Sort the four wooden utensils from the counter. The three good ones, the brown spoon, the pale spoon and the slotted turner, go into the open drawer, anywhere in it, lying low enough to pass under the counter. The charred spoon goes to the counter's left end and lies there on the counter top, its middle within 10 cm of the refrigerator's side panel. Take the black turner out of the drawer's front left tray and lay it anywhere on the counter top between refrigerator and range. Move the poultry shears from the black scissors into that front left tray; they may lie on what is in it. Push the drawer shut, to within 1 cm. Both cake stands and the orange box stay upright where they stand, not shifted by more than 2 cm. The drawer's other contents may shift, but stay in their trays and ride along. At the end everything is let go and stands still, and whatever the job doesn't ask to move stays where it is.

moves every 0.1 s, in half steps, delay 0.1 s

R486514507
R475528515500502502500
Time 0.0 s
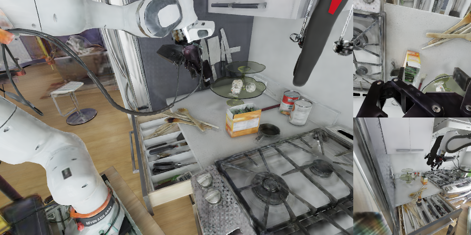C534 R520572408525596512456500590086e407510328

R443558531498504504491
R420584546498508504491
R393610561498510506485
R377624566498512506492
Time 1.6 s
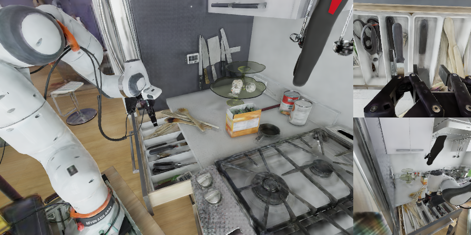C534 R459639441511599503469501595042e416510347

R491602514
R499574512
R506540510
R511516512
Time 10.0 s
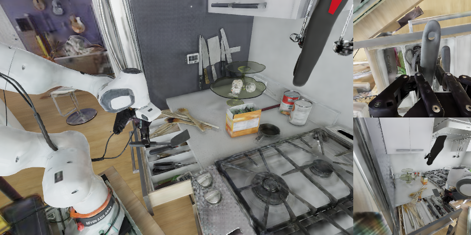C534 R458635396499600501488499599027e373522328

R666482458499502476490
R673500484499500482490e613436601
R674510504497498488490e657424601
R669518522498496494490
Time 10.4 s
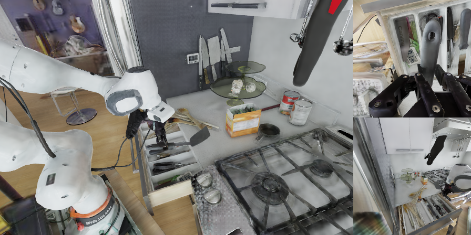C534 R481632387514599502491499600027e374521335

R664526534498494498490
R654532545500494500490
R646536547502494502490
R640538550504494502490
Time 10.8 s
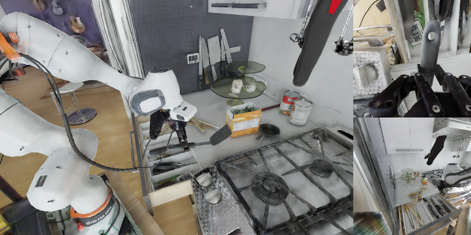C534 R503634387518598500491502600027e396513346

R636536550
R626540550
R618544551
R594548546
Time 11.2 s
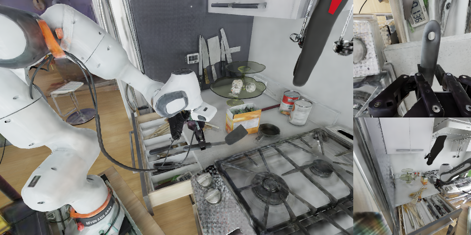C534 R520638390518598499488503599027e419511348

R574550543506502500490
R550540538506502500490
R534530532
R525516527
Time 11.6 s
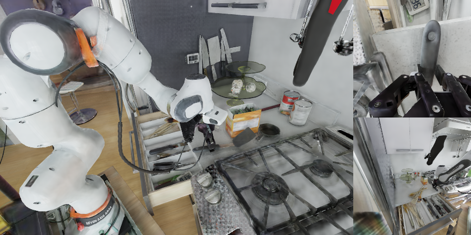C534 R528644392517599500488502599027e434512345

R521506521
R519502517502502496519
R519500515502502496519
R517502515502502496519
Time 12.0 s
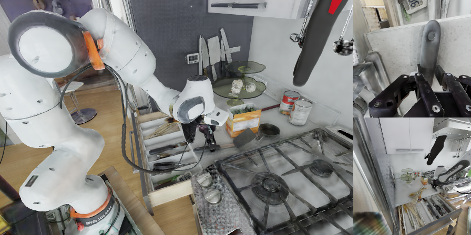C534 R529646393516599501488501599031e438513345

R517502515502502496512
R513504513
R509506512
R504504508
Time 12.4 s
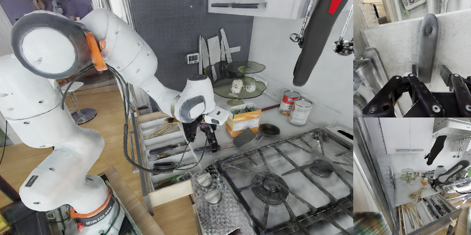C534 R531646395518598501489501599047e439513344

R500502504
hold
hold
hold
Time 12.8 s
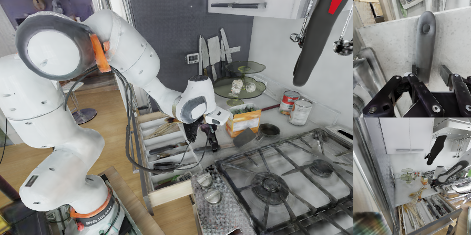C534 R531646396518598502489500599047e441513344

R498498498
R500498496
R500498496
R500498496
R500498496
R500498496
R500498496
R500498496
R500498496
R498498496
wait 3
R496502498
R496502498
hold
hold
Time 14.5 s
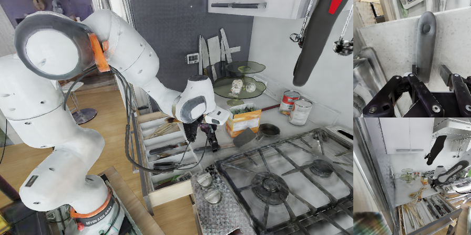C534 R531646395518598502489500599047e440513344

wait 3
R496482502
R492464500
R462444510494498502500
R429430515486492507500
R379440532474488509492
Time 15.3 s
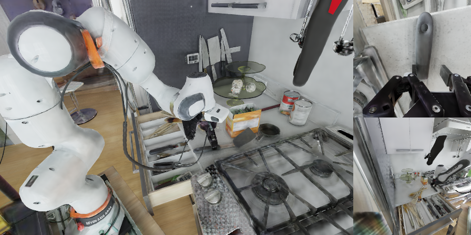C534 R531643396518598502490500599047e437512345

R342454545466484510492
R318470550460482508487
R312480551456482508492
R314486547456484506489
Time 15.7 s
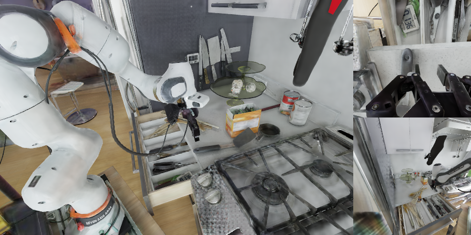C534 R508636404514598486480517597033e419511350

R320488544456482504495
R343528525458482504500
R364564508460482502500e559500513
R405600486468486503500
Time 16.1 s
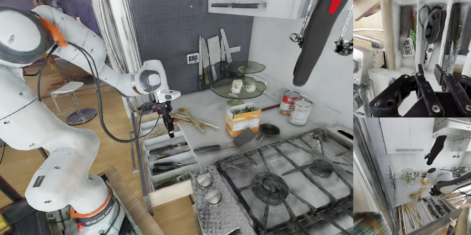C534 R481638409516592465471538588025e409512353

R431628475476490509500
R455630474487496515500
R469622479493500518500
R480598491499504518500
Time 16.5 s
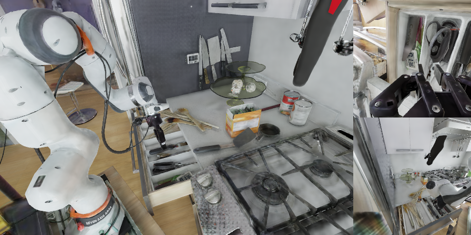C534 R472652402524585453467553578025e424512354

R488574499501504516500
R488546509503502512500
R491524518502502508500
R493510524
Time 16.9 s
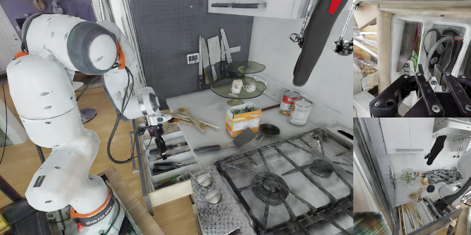C534 R471663398518586452465552578025e442516354

R497504526
R499502524
R499502522
R499504516
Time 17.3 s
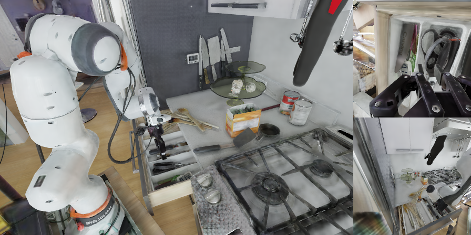C534 R471663400518586452465551579025e444516354

R498504510
R498502504
R500500500
hold
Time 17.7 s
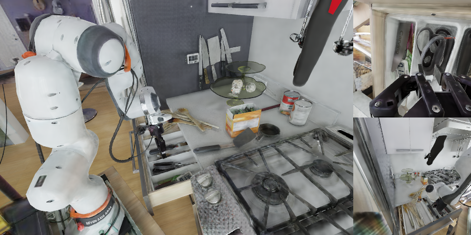C534 R470664402516587453464549579025e445517354

R502498496
R500498496
hold
hold
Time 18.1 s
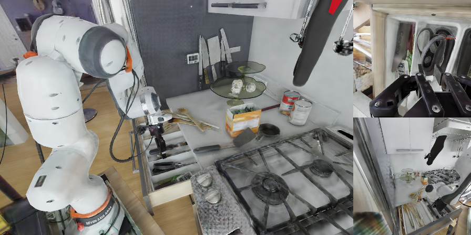C534 R470664402516587453464550579025e446517354

hold
R503512488500502498500
R507526480500504498500
R508550466
R506570458500506502500
R500574462502506504500
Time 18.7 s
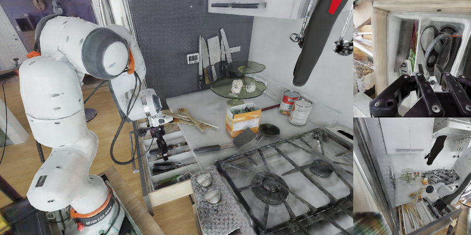C534 R473666399518586452466552579025e448518354

R493570472504504506500
R489552486506502506500
R488536497506502504500
R490522500506502504500
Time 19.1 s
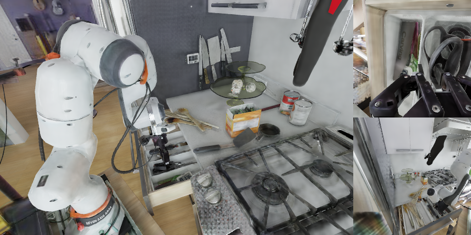C534 R474675393517585450468553579025e456523355

R492514504506500502500
R492510506506500502475
R492508506506500502475
R492508504506500502478
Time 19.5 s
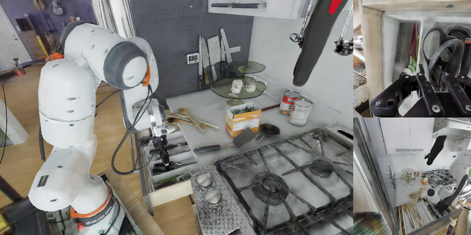C534 R474676393517585450468553579018e458524355

R494508504506500504487
R496506500504500502492
R496504498502500502492
R496504498502500502492
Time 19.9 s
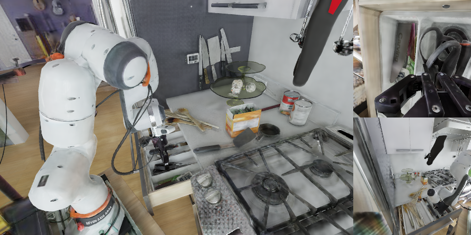C534 R473677394516586451468551580008e458524355

R496504498
R496504496
R498502496
R498502496
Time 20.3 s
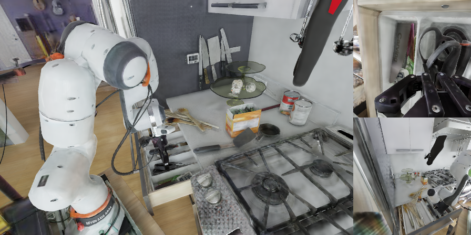C534 R473677394516586452468551580008e458523355

R496486496
R496470496
R496440496
R496410498
R500388500
